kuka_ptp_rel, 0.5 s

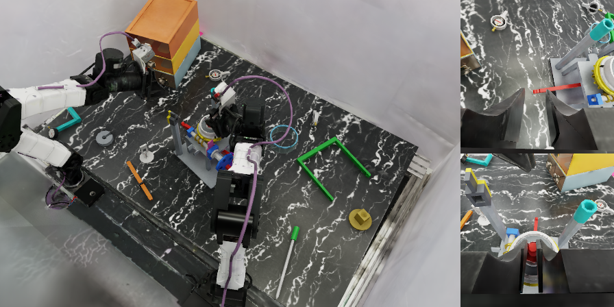R joints 29 104 68 12 -54 -21, 354 35 185, 8 97 -24, 100 -8 3, 13. L joints -2 69 38 6 20 -9, 358 228 174, 84 -38 -39, -29 -92 28, 30. Camera -167 -423 1105, 42 31 -85, 60 -80 1

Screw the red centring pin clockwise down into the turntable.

R: PTP_REL {A1 7.25, A2 -5.87, A3 -8.67, A4 8.21, A5 26.89, A6 10.22}
R: GRIP(0.0)
L: GRIP(29.9)
